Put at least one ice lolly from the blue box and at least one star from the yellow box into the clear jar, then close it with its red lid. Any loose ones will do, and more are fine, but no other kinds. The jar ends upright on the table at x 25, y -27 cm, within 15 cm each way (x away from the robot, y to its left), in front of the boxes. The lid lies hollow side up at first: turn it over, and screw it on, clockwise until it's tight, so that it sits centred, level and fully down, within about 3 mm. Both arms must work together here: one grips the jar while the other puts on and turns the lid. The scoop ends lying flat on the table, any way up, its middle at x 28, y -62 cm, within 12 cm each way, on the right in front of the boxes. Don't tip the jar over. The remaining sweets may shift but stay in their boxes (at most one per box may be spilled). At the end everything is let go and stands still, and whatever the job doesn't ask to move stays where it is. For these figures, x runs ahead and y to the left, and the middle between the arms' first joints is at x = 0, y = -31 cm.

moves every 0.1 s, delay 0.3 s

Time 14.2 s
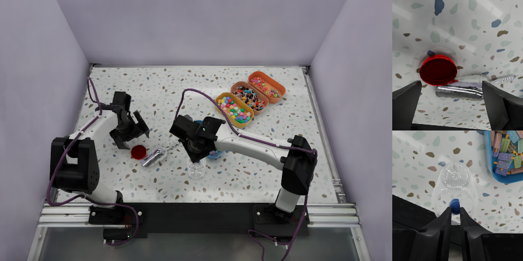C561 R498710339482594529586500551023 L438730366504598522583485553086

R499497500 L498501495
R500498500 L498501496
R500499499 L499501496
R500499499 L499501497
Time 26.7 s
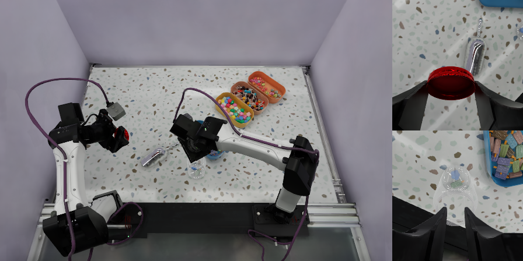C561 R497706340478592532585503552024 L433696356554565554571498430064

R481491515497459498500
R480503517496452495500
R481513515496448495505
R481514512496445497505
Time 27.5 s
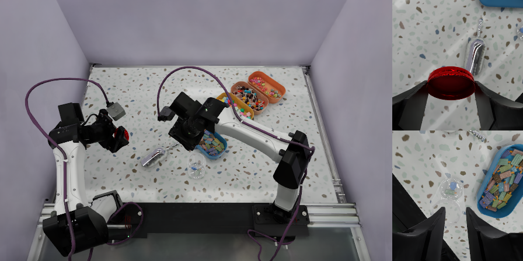C561 R490699349460591510534505594029 L432696356554565554571498430064

R477509511502447516500
R477509510503448519500
R477515510502454520505
R474519512502459520505
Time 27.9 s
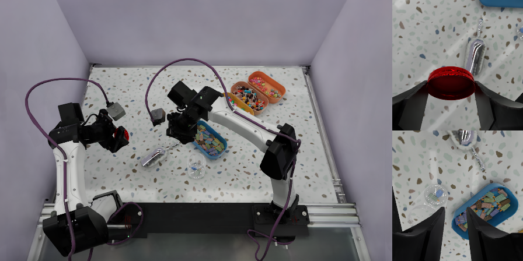C561 R484700355451587491486502599030 L432696356554565554571498430064

R473534513500470516500
R473547514498479512500
R472553515497487508500
R472556517497492507500
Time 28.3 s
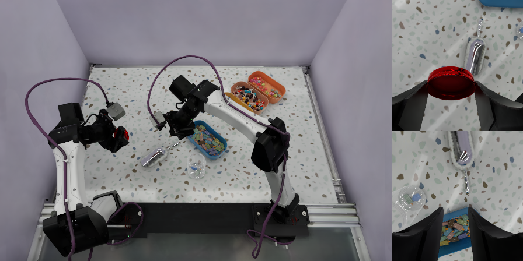C561 R479706361445580476450492586034 L432696356554565554571498430064

R477547515497495506500
R480535513497497506500
R486518508497498506500
R490509505496498505500
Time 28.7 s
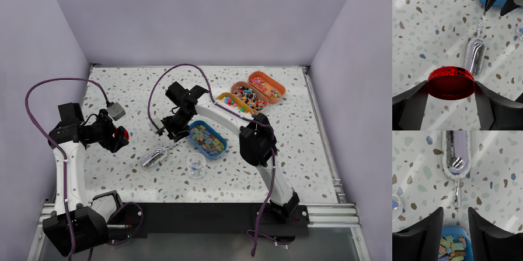C561 R473722365446579470443491581034 L432696356554565554571498430064

R492504503496498505500
R494504501495499504500
R496506500494499503500
R496507500494499503500
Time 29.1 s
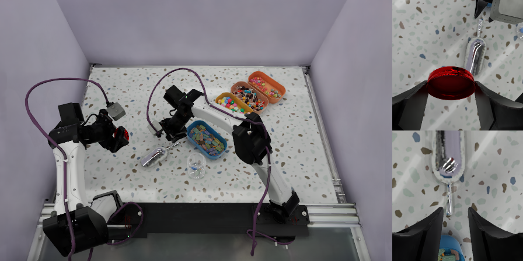C561 R471725367444578471442488581034 L432696356554565554571498430064

R497506499495499502500
R499505497496499501500
R499500496
R499498497
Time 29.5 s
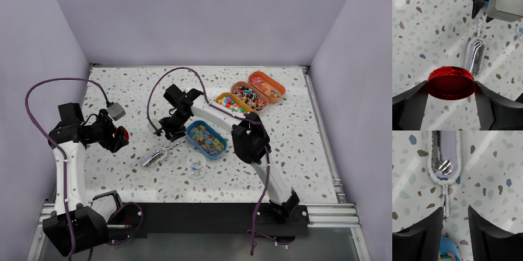C561 R470727368443576469442489581034 L432696356554565554571498430064

R500498498
hold
R501501499
hold
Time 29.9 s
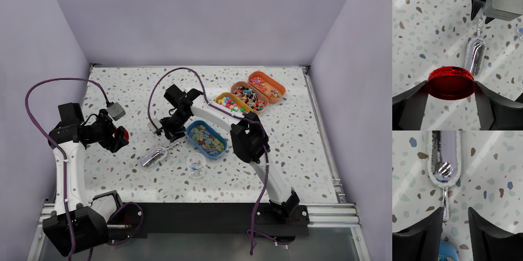C561 R469726368441574468442489581034 L432696356554565554571498430064

hold
hold
hold
R501504499499501499500
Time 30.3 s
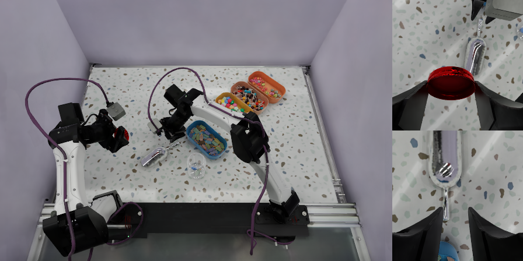C561 R469726367442574467442490581034 L432696356554565554571498430064

R501507498498501498500
R502516497496502496500
R503523495494502495500
R504528495494502494500
R505528495494502494500
R504523495495502495500
R504520496495502495500
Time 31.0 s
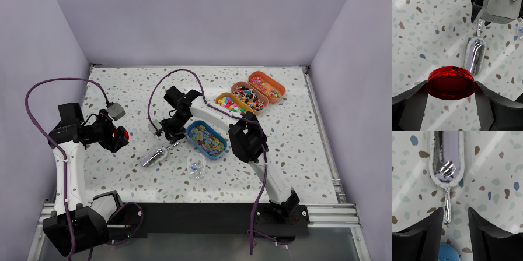C561 R470732367444575465441494581034 L432696356554565554571498430064

R504515496496502496500
R504512497497502497500
R503507497497502497500
R502504498498502498500
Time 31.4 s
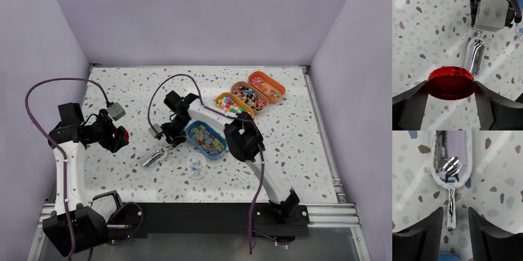C561 R471738366447576462441499581034 L432696356554565554571498430064

R502504497498502498500
R502503498498502498500
R502503498498502498500
R502503498498502498500
